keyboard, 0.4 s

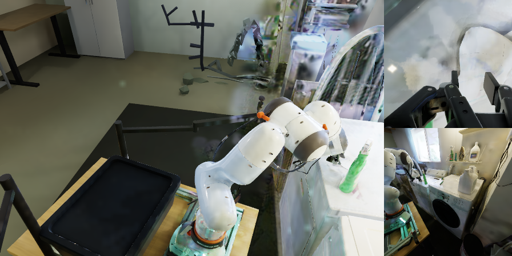R 722 912 975, 53 84 13, 62 -49 61, 36. Camera 948, 0 59 80, 100 0 0

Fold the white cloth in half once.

> a10 r55 w10 k2 q1 j5 x1
